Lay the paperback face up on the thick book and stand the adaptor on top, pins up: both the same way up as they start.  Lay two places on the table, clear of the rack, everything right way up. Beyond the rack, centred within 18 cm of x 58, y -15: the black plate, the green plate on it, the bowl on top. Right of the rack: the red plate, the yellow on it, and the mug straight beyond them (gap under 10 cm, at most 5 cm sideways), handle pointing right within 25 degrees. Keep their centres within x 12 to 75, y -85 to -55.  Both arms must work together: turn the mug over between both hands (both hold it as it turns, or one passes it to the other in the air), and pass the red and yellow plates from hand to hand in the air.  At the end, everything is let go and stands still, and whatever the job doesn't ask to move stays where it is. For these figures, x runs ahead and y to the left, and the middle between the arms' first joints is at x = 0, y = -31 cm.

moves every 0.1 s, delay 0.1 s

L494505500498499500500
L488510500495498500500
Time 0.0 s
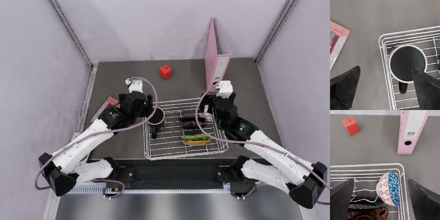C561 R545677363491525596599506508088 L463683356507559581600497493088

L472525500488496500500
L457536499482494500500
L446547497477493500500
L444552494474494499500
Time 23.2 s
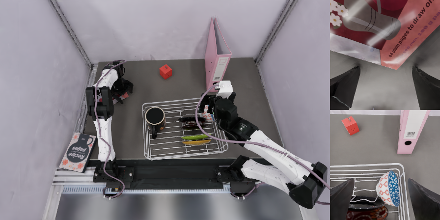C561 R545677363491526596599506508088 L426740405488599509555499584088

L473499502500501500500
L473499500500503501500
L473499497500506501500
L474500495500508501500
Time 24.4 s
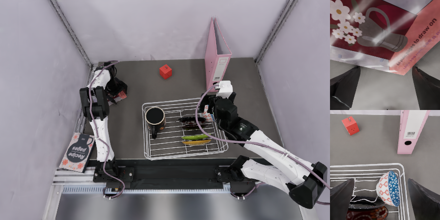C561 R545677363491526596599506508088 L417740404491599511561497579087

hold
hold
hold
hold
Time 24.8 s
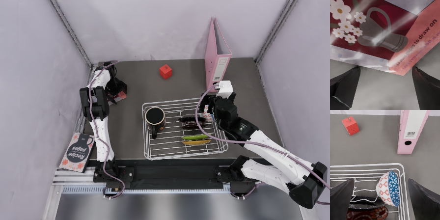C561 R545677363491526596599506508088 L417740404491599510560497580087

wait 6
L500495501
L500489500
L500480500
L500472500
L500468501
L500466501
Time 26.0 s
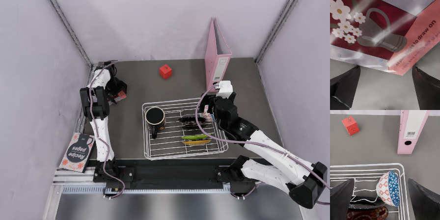C561 R545677363491526596599506508088 L417739405491599510560498580087

L500472499
L500477498
L500479498
L500479499
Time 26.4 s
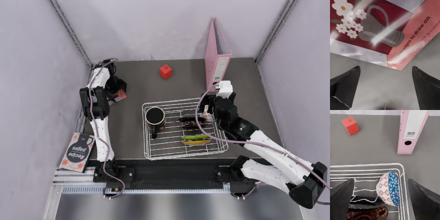C561 R545677363491526596599506508088 L417737405491599509560498580087

L500479500
L500479501
L500479501
L500481503503500500500
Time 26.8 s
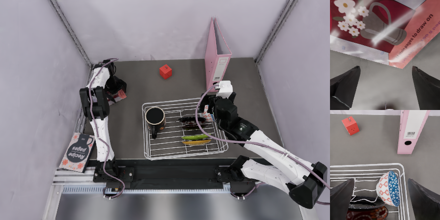C561 R545677363491526596599506508088 L417736404491599508560499580087

L500485502
L500487502
L500489502
L500493502
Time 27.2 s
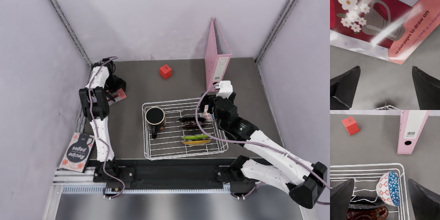C561 R545677363491526596599506508088 L417733404491599509560499580087

L500498502
L500502501
L500504500
L500504500
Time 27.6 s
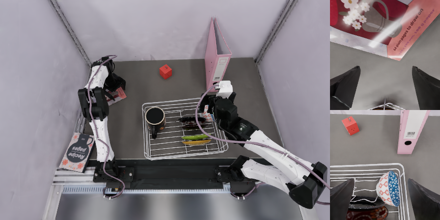C561 R545677363491526596599506508088 L417731405490599511560497580087

L500504500
L500504500
L500504499
L500504499
L500504499
L500504499
L508506498499498501500
L515508497498496502500
L518518496498495502500
L517528496498496503500
L509530496498497503500
L501525499499497503500
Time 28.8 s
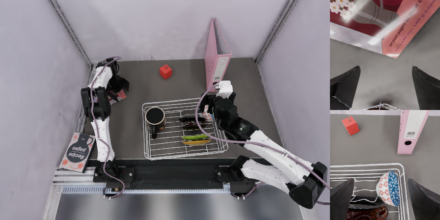C561 R545677363491526596599506508088 L422734403491599509558498582087

L497519502500498503500
L496520501500499503500
L497522498498499503500
L497523497498499503500
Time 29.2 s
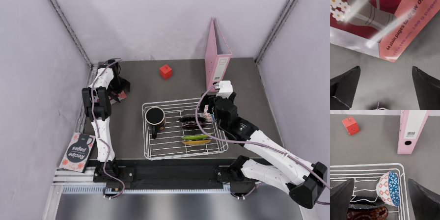C561 R545677363491526596599506508088 L423737404490599510556497582087

L497520497498499503500
L497519497498499503500
L497516496497500503500
L497515497497500502500
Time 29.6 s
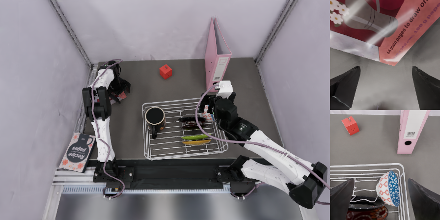C561 R545677363491526596599506508088 L423738405490599511556497583087

L497515496497500502500
L497515496497500502500
L497513496498500502500
L498508497
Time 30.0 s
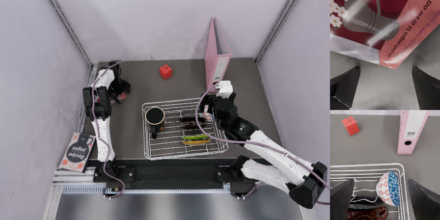C561 R545677363491526596599506508088 L422740404489599510556498583087

L498506497
L498506497
L498506497
L498506497
L498506497
L498506497
L498506497
L498506497
L498506497
L498506497
L498504497
L498502497
L498502497
L498501497
L495502498
L491502499
L488502500
L485502500
L483502501
L479502501
L478502501499502501500
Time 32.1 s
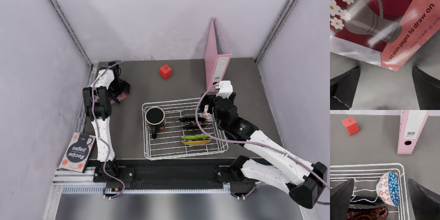C561 R545677363491526596599506508088 L421740404489599509556498583087

L479501501499503501500
L481501500499505501500
L482501498499506501500
L482501497500506501500
